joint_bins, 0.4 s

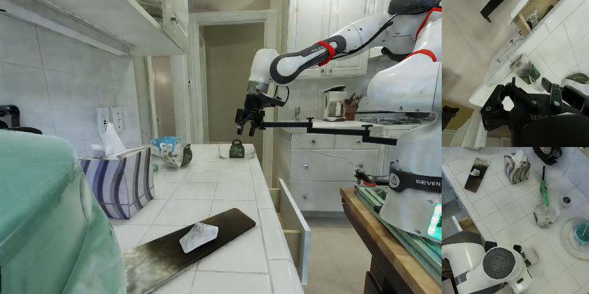R joints -128 51 89 -129 -54 128 34, 425 -357 306, 25 4 -97, 66 73 20, 73. Camera 428 550 450, 11 -97 -21, -99 -11 -2

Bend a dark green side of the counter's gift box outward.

160 120 108 157 152 106 169 209
